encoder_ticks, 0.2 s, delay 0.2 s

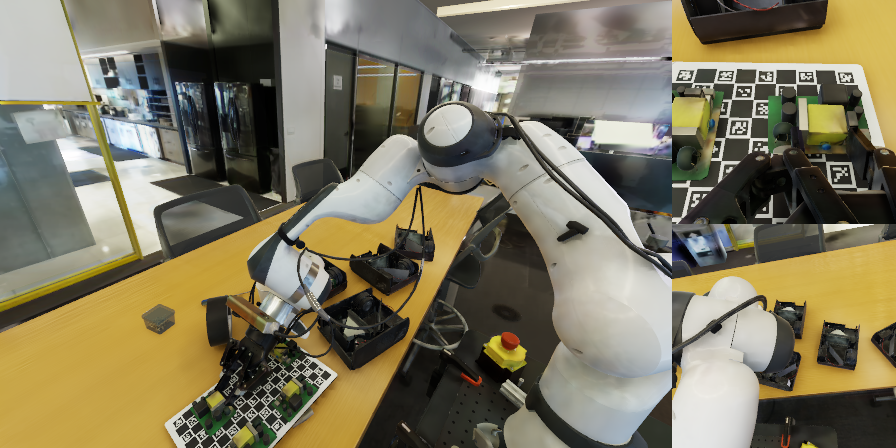R joints -23 53 43 -115 49 152 49, 520 331 29, -8 81 -57, 100 5 -7, 35. Camera 117 462 603, 59 -68 -42, -74 -67 4
1786,2656,2536,738,2602,3774,2611,35

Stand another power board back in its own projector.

1770,2611,2552,715,2600,3758,2637,0
